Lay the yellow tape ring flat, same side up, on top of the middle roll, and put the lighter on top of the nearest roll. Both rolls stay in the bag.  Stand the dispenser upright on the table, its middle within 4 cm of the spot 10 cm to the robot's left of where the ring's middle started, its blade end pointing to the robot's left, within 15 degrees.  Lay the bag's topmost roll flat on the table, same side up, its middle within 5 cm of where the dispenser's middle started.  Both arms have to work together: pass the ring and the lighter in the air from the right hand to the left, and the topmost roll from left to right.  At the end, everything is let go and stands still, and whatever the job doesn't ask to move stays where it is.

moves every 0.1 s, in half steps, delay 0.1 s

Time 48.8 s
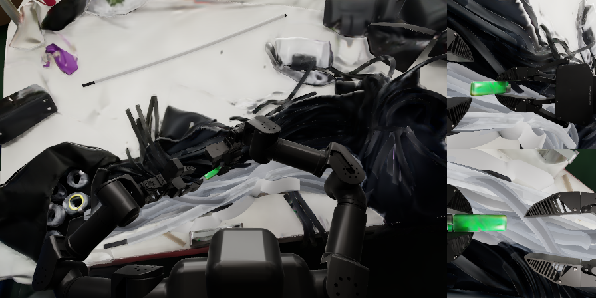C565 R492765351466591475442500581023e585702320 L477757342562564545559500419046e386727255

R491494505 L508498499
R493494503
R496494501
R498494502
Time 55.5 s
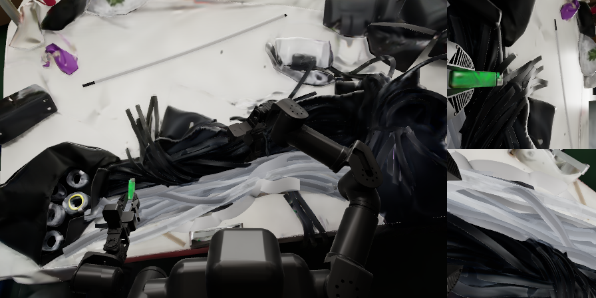C565 R510752363465591475442500582095e594696318 L410764324490549587599502511022e421738188

L448522461500476498490
L450520459500476498490
L447520455500474500490
L449520455500474500490e523470471
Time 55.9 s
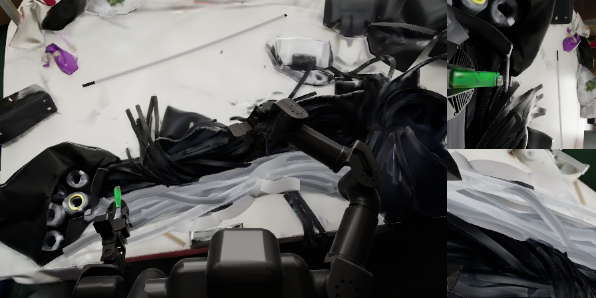C565 R510752363465591475442500582095e594696318 L399767315474548584596501529022e429734181

L449520455500476500490e513462472
L451526451498476500490
Re502488500 L449524451500474500490
Re502488500 L449520453502474500490e513474482
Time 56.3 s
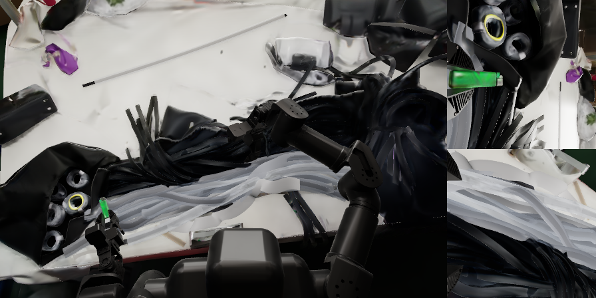C565 R510752362465590475442500582095e594695318 L388771306459547578588501547022e434730177

L447522451500474500490e499468482
L452526449498478500490
L451522451500476500490
L447522451500474500490e501486492
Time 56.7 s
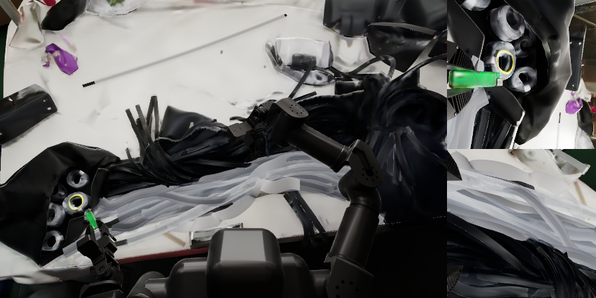C565 R510752363466591475442500582095e594694318 L377775296445547569578501562022e437727174

L449520453502474500490e489482494
L451524451500476500490
L451524451500476500490
L451518455500476500490e490494500
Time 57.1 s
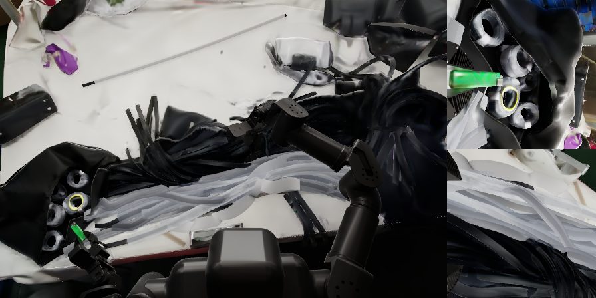C565 R510752362466591475442500582095e594694318 L366779286433546558565501576022e437726174

L468510472500484500490e472480497
L477510478500490500490
L476512476500490500490
L474510475500488500490e476484500
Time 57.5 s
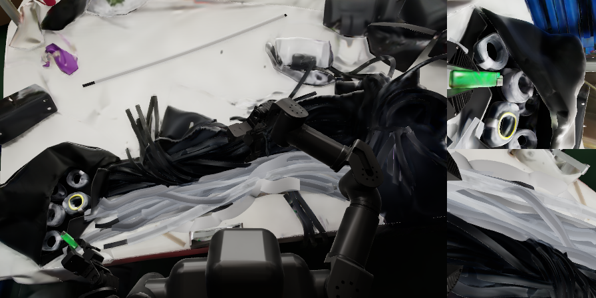C565 R510752362466591475442500582095e594694318 L360782280427546550557501582022e434725174

L479506482502490500490e465478500
L486510486500494500490
L488510486
L489504490500496500490e480486501
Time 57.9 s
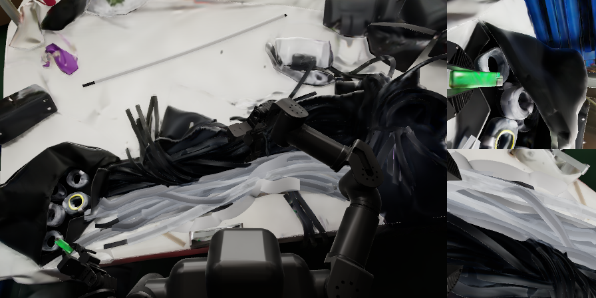C565 R510752362466591475442500582095e594694318 L356783277424546546552500585022e431723174

L491500492e473482502
L495504493498498500490
L493506491498496500490
L493504493500496500490
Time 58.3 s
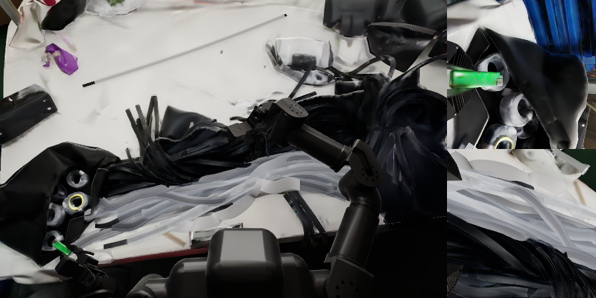C565 R510752362466591475442500582095e594694318 L354783275423546544549500587022e428721174

L495502495e479488503
L496500497e479486503
hold
hold
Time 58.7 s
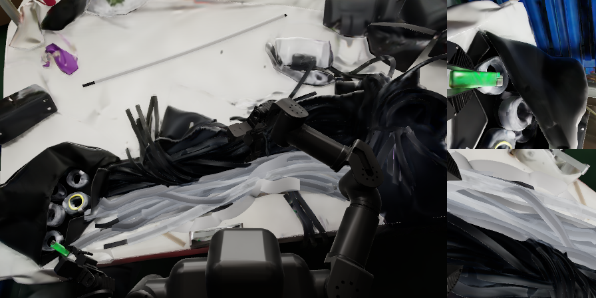C565 R510752362466591475442500582095e594694318 L353783275422545543549500587022e426720175

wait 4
L485520508
L469538515
L460532524
L462518524
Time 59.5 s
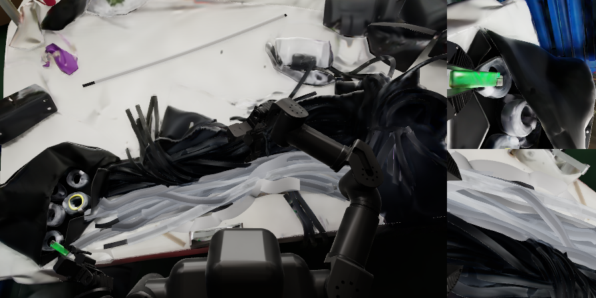C565 R510752362466591475442500582095e594694318 L348789277422546543548500588022e423723177

L473506518
L477500514
L479498515
L479496515
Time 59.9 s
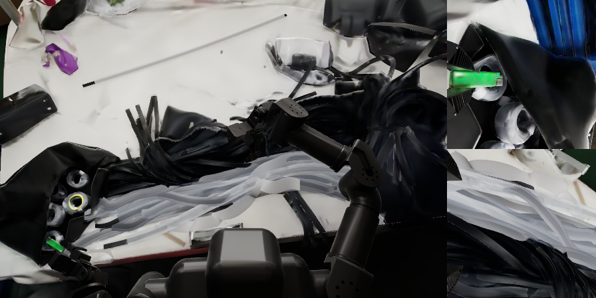C565 R510752362466591475442500582095e594694318 L343790280422546543548500588022e420726180

L484496513
L488496508
L491498507
L491500507
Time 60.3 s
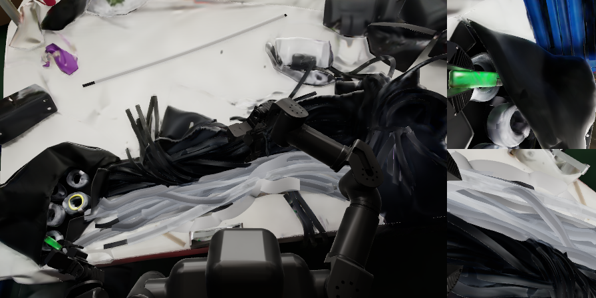C565 R510752362466591475442500582095e594694318 L341790281422546543548500588022e418727182

L490498511
L490498509
L493498507
L495500505
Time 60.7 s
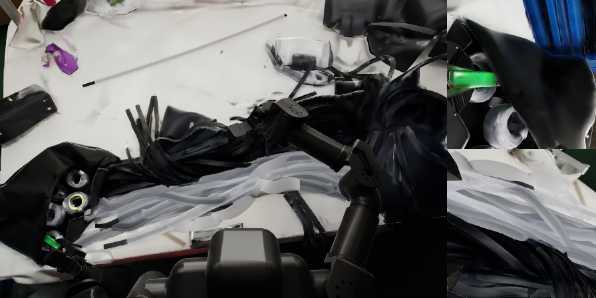C565 R510752362466591475442500582095e594694318 L339790282422546543548500588022e417727183

L495500507
L495500505500500500514
L499498504500500500514
L500498502502500500511
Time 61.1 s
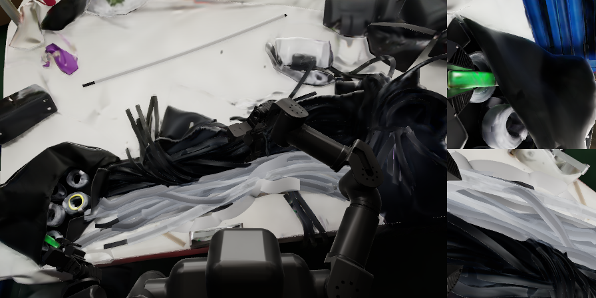C565 R510752362466591475442500582095e594694318 L338790282422546543548500588031e416728183

L499498504502500500505
hold
hold
hold
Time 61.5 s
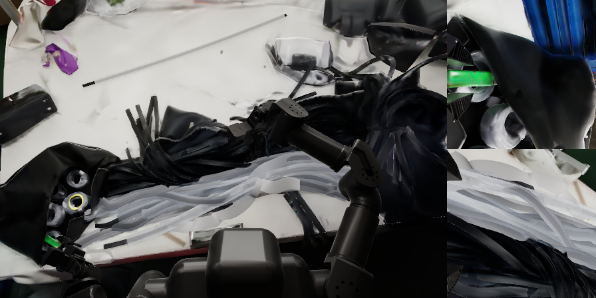C565 R510752362466591475442500582095e594694318 L338790283422545543548500588035e417727183

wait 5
L524470492
L547438486502496500500
L546444518506490503521
L536468551509484506521
L528482576513482506533e497586556
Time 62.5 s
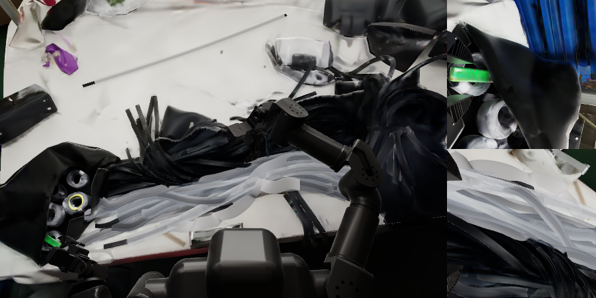C565 R510752362466591475442500582095e594694318 L346781285417542537540499591050e419730183

L521488581513480504523e498594573
L512494553510488502515
L500500549506488501518
L489506545502480500514
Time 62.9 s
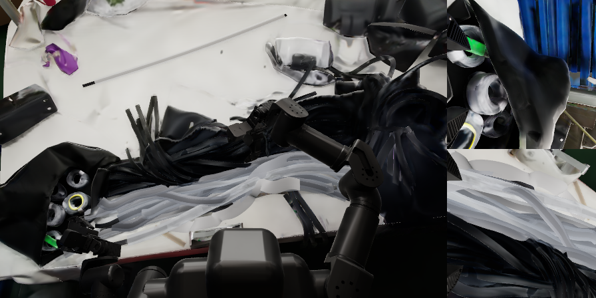C565 R510752362466591475442500582095e594694318 L348780295412538528528495596075e418743195

L490502557504482501510
L494500536504490501500
L493502527502492500510
L489504520500490500509e515534543
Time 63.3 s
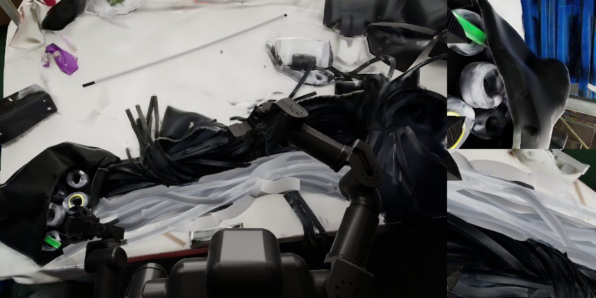C565 R510752362466591475442500582095e594694318 L346781302409538519518493598086e417751207

L489502527502492500507e519536544
L491504519502492500500
L493502515500494500500
L496504513500496500500
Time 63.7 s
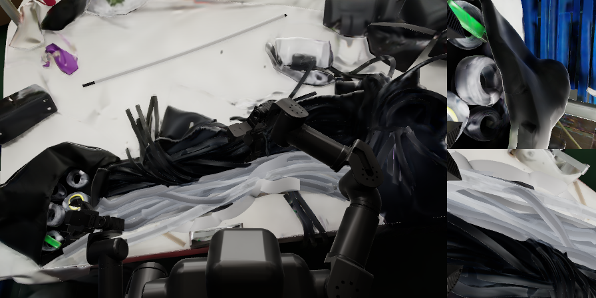C565 R510752362465591475442500582095e594694318 L344782306408537514513493599094e420757214

L494500513502496500500e518520525
L494500511500496500500e524522526
L494502509500494498500
L492500509
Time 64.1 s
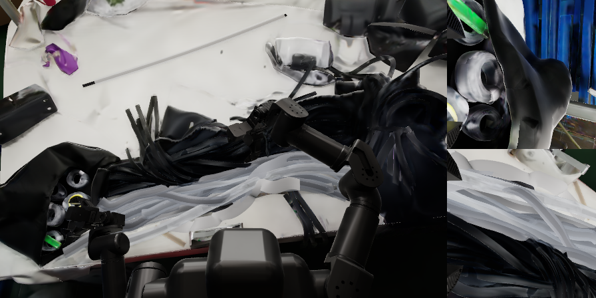C565 R510752362465591475442500582095e594694318 L343782309408537511510494599094e422759218

L497500506
Le511508508
Le511508506
hold
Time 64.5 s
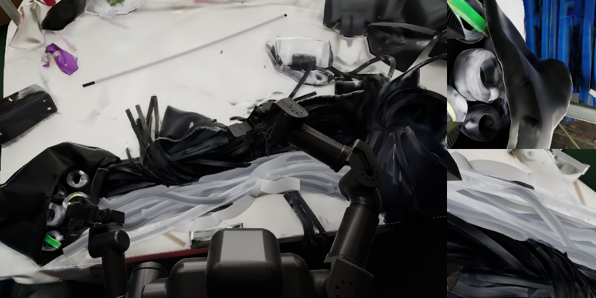C565 R510752362465591475442500582095e594694318 L343783309408538510509494599094e423761220

L498494502
L498496502
hold
hold
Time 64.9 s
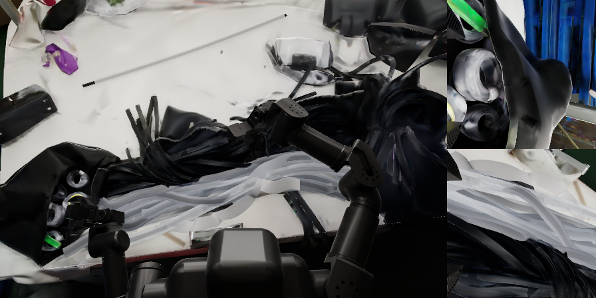C565 R510752362465591475442500582095e594694318 L343782309408538511509493599094e423761220

hold
L476508500503498505500
L453518500505498509500
L446524497505498509500
L454518498503498507500
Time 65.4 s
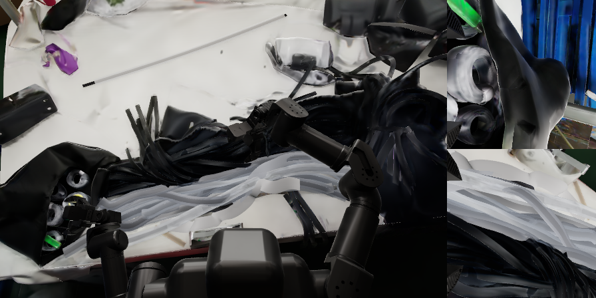C565 R510752362465591475442500582095e594694318 L336785310406533512509490599094e423761222

L462514498503498505500
L478506498
L482506497
L482506501
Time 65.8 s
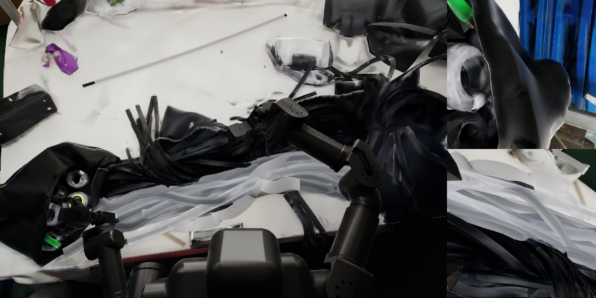C565 R510752362465591475442500582095e594694318 L330787310406531512509489599094e422761224

L480506501
L484506499
L488502500
L490502500
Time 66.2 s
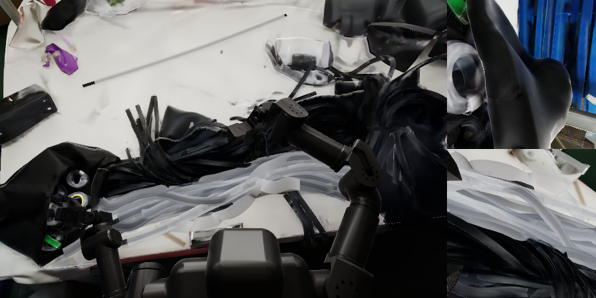C565 R510752362465591475442500582095e594694318 L327788310406531512509489599094e421761225

L490502500
L490504498
L490504500
L492502501
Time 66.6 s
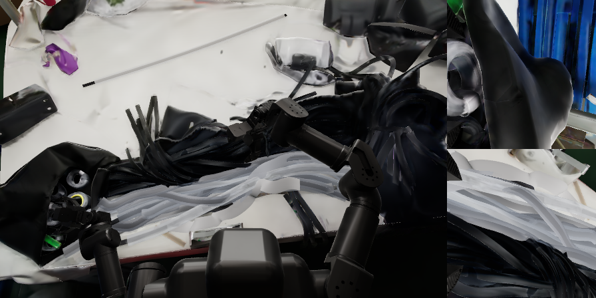C565 R510752362465591475442500582095e594694318 L325788310406531512509489599094e420761226

L494500499500498500461
L498500498500500500461
L498500498500500500466
L500502498500500500472
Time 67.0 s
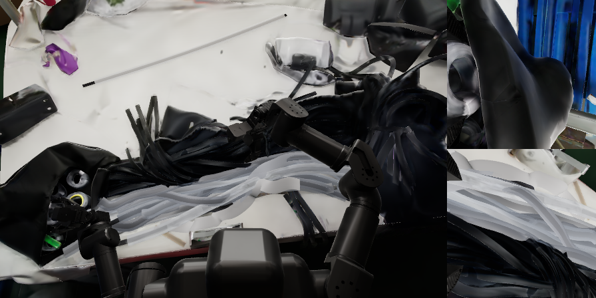C565 R510752362465591475442500582095e594694318 L325788310406531512509489599083e420761226

L500502498500500500472
L500502498500500500472
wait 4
L510492500
L520484501
L542478503499500492490
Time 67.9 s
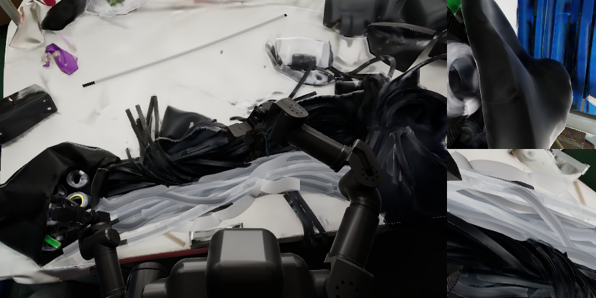C565 R510752362465591475442500582095e594694318 L326787310405531511508489599083e421761225

L560476502498502486490
L566468507499504492490
L567468511
L559478512500504498490
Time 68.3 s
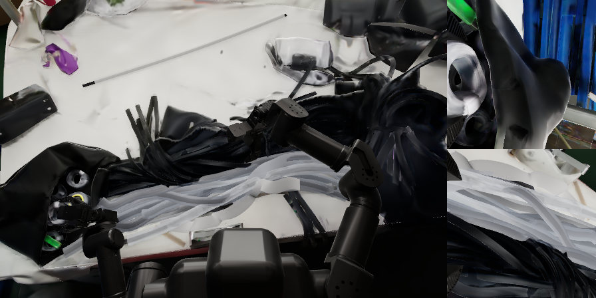C565 R510752362465591475442500582095e594694318 L339782311408537511508490599083e422761222

L553476523496516497490
L554470529492524497490e503496480
L546468528494522497490e504498487
L544468528495522495490
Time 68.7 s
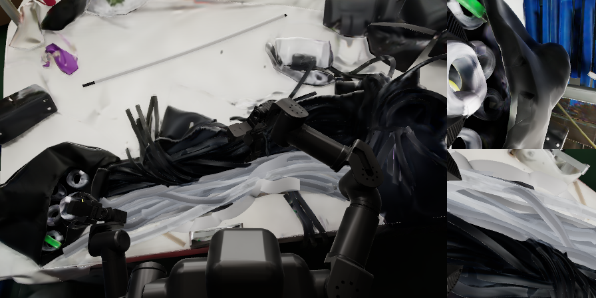C565 R510752362465591475442500582095e594694318 L350777316411540522521493598083e423760219

L547464532493528495490
L534468526496522499490
L535470524496522499490e495496495
L550470531492528497490e492496501
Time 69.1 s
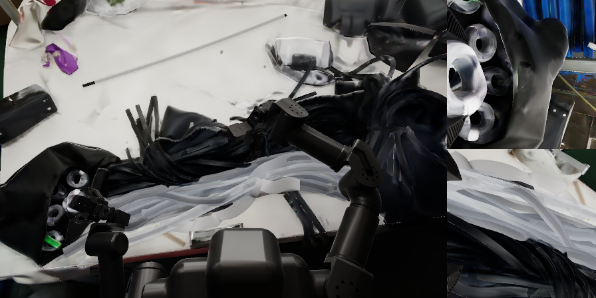C565 R510752362465591475442500582095e594694318 L359773321418545535538497592083e420758217

L537468524496520497490
L539472523496522499490
L554472527494530497490
L541476521496522499490
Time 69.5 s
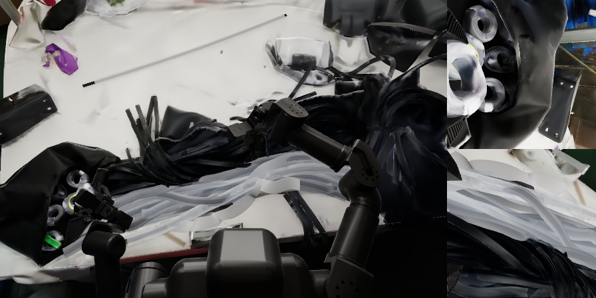C565 R510752362465591475442500582095e594694318 L369768327428549548555499584083e418757216

L542478515498522502490e498498498
L562482518496530499490e497496491
L546482514498522500490
L547486512500522500490
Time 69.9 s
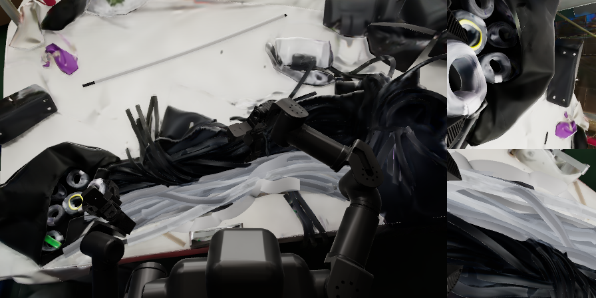C565 R510752362465591475442500582095e594694318 L380764331438550560569500572083e415754214

L563490512498528500490
L552490507498522502490
L552490507500524502490
L565490509500530500490
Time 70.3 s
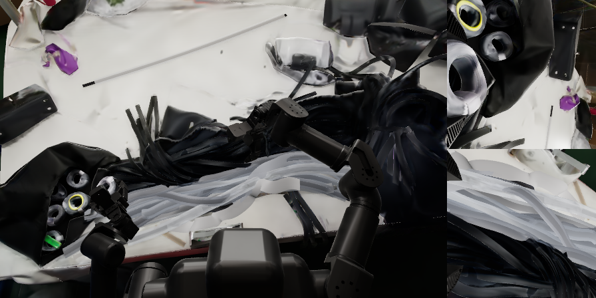C565 R510752362465591475442500582095e594694318 L390763333448551569580500560083e413752212

L550492506498522500490
L550492506498522502490
L565492511500530502490
L552494507500524500490
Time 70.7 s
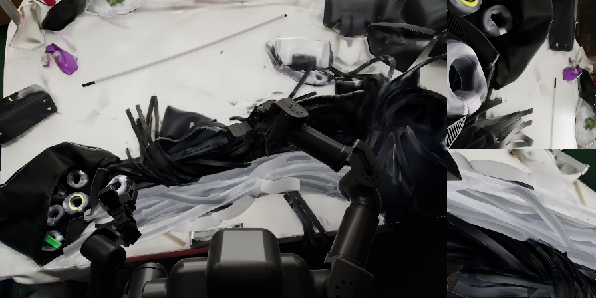C565 R510752362465591475442500582095e594694318 L403761335463552577590500543083e411749210

L550494504498522500490
L565494509498528502490
L551494509500524502490
L552498507500524500490
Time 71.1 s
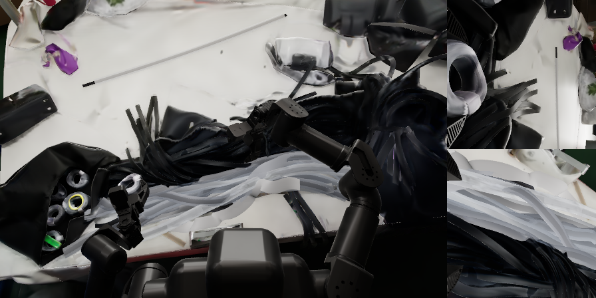C565 R510752362465591475442500582095e594694318 L414761336477552582596500527083e407746210

L564496507500530502490
L550496504500522502490
L552500505498522502490
L567500509498530500490
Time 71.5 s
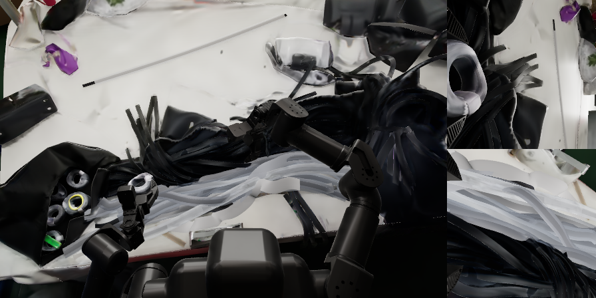C565 R510752362465591475442500582095e594694318 L425761337491553584599500510083e404743211

L551496509500524500490
L548498506500524502490
L566500507500532502490
L546500506500522502490
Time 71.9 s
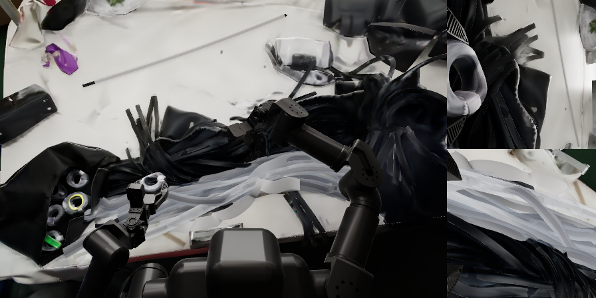C565 R510752362465591475442500582095e594694317 L437760339509553584599500489083e400741214

R503500492507486505500 L546500506500522500490
R509502485515474509500 L563502509500530500490
R506504487509482506500 L543500507500520502490
R504504487509480506500 L545502508500522502490
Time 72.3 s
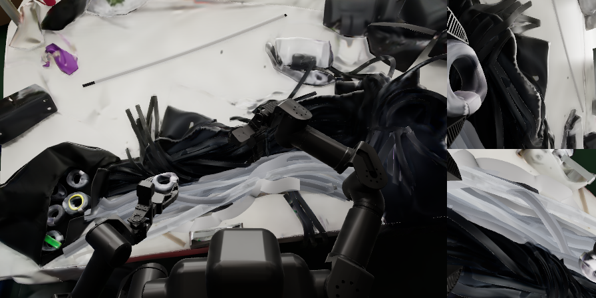C565 R511752361465591477433493574095e597695316 L447761340522554581596500473083e395738219

R507504483513470508500 L563504509500532500490
R506504489507482507500 L542500505502522500490
R506504489509482508500 L540502505502522502490
R509502485515472509500 L562506506500532502490
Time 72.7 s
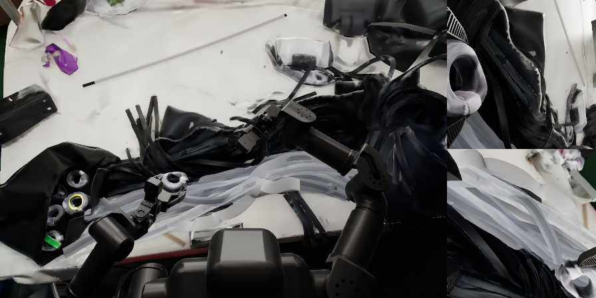C565 R512753358463591479422483561095e600697315 L458762341537554576590500456083e391735227

R509504481516468511500 L569506510500536502490
R507504481516468511500 L569504510500536500490
R509504481514468511500 L569504510500536500490
R509502483514468511500 L567504511500536502490
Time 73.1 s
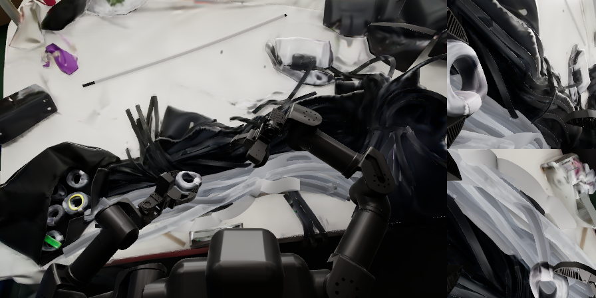C565 R514753354462590480412471537095e603698313 L473764342556554562574500433083e388732239

R511504486516468511500 L567504511500538502490
R511504486516468511500 L569504511502538502490
R511504486514468511500 L571504510502536500490
R509504485514468511500 L574504508500536500490
